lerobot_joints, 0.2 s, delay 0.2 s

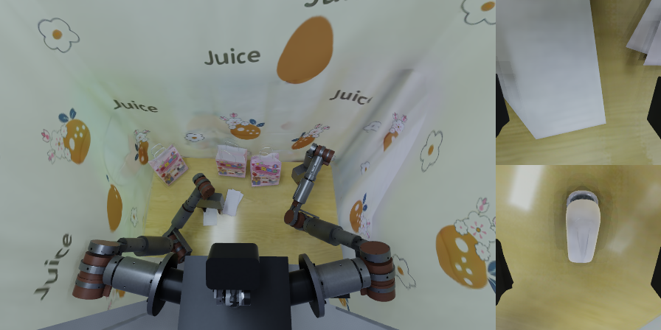R joints -59 111 126 -98 -42 116 -58, 457 -328 78, -12 -7 -99, 47 -88 1, 72. L joints -101 -110 123 -106 -7 131 -45, 296 150 42, -24 -10 -96, -14 -98 14, 72. Camera 1 -24 1309, 40 0 -92, 1 -100 1
{"right_j1.pos": -59.0, "right_j2.pos": 111.0, "right_j3.pos": 126.5, "right_j4.pos": -98.4, "right_j5.pos": -42.1, "right_j6.pos": 115.6, "right_j7.pos": -57.7, "right_grip.pos": 100, "left_j1.pos": -101.1, "left_j2.pos": -110.5, "left_j3.pos": 123.2, "left_j4.pos": -106.2, "left_j5.pos": -6.5, "left_j6.pos": 130.5, "left_j7.pos": -44.5, "left_grip.pos": 100}

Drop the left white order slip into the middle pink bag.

{"right_j1.pos": -59.0, "right_j2.pos": 111.0, "right_j3.pos": 126.5, "right_j4.pos": -98.4, "right_j5.pos": -42.1, "right_j6.pos": 115.6, "right_j7.pos": -57.7, "right_grip.pos": 100, "left_j1.pos": -103.0, "left_j2.pos": -113.1, "left_j3.pos": 119.5, "left_j4.pos": -102.2, "left_j5.pos": 6.4, "left_j6.pos": 129.6, "left_j7.pos": -46.2, "left_grip.pos": 100}
